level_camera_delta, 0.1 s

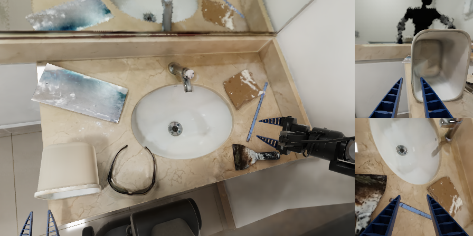R 496 619 199, -50 78 38, -2 -45 89, 49. L -147 635 -63, -9 -9 99, 100 -2 8, 33. Camera 718, 28 91 31, 96 -29 0

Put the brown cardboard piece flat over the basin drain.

R472476549524505511501 L500500500500500500501
